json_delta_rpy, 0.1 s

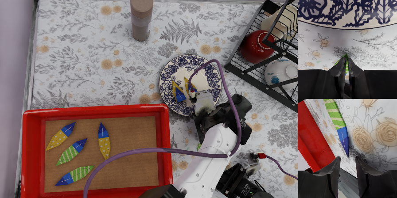R 136 -22 22, 46 61 -65, -39 -52 -76, 29. L 265 -5 15, -1 0 -100, 28 -96 0, 4. Camera 294 213 723, 13 -5 -99, 2 -100 5

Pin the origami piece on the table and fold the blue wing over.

{"right": {"position": {"x": 3.9, "y": 1.5, "z": -1.4}, "rotation": {"roll": -0.3, "pitch": 0.4, "yaw": 0.1}, "grip": 0.31}, "left": {"position": {"x": -0.4, "y": 0.3, "z": -3.3}, "rotation": {"roll": 0.4, "pitch": 0.3, "yaw": 0.1}, "grip": 0.03}}
